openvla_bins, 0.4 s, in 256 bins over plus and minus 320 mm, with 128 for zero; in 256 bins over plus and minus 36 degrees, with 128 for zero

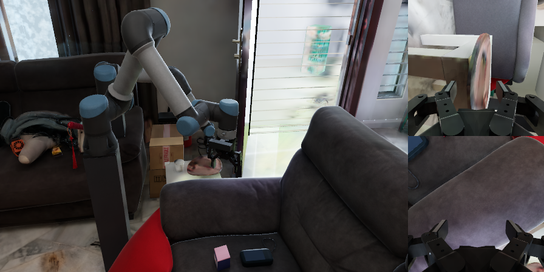R 84 141 1367, -5 90 42, -91 -22 36, 85. L 31 123 2160, -2 66 -75, 0 -75 -66, 58. Camera 1467, 0 -89 -46

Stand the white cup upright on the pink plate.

128 128 128 128 128 128 255 127 99 124 173 129 127 208
